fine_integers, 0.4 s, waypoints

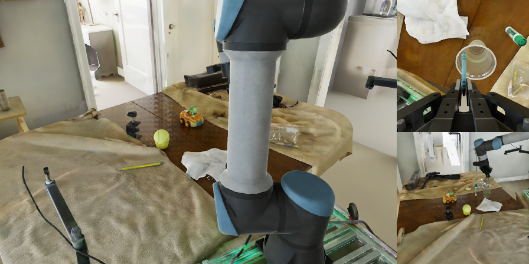R 465 -124 222, -32 -8 -95, 62 -77 -15, 7. Camera -331 437 652, 78 -39 -49, -45 -89 0
46451,-12430,22224,-28726,-10564,5108,711

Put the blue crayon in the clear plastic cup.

44000,-15084,22174,-30940,-6757,6816,9
